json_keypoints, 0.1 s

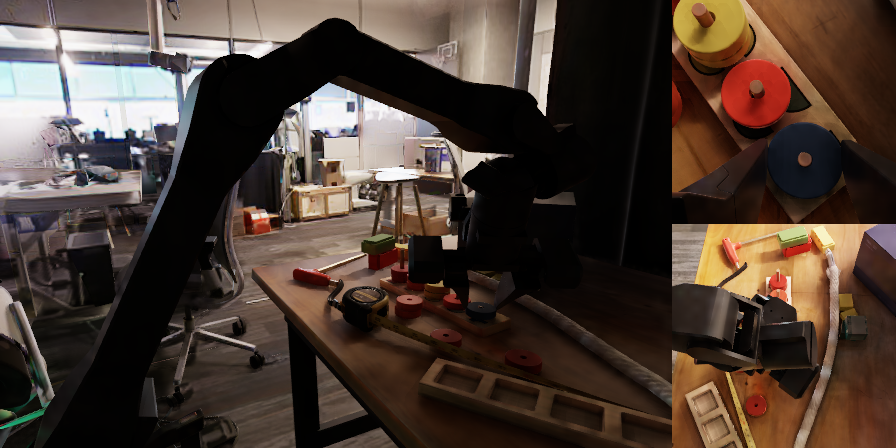R 460 4 34, 30 36 -88, 75 -66 -1, 33. Camera 26 -325 249, 54 82 -21, 83 -55 -2
{"arm": {"points": [424.3, -38.8, 140.3, 440.3, 21.9, 34.6, 480.4, -13.3, 34.0]}}

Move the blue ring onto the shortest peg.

{"arm": {"points": [424.3, -38.7, 140.3, 441.2, 21.1, 34.6, 479.6, -12.5, 34.0]}}
